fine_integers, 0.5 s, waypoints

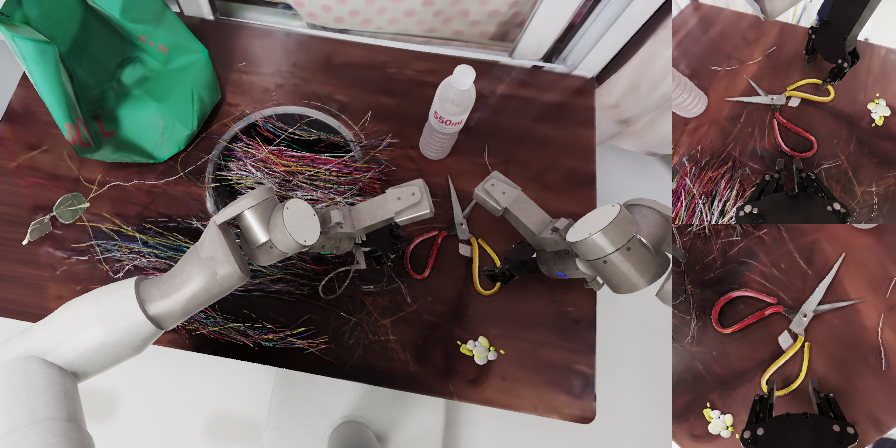R 395 -169 52, 13 16 -98, 78 -63 0, 43. L 395 9 80, 24 -65 -72, -93 -36 1, 13. Camera 184 81 767, 31 5 -95, 17 -99 0
39520,-16873,5213,-27445,-13101,-2832,4345,39473,885,8046,21249,-14580,8463,1259

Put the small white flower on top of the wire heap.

27506,-17440,4212,-23490,-19324,-1700,6640,37324,16480,10504,21105,-14664,8433,5121
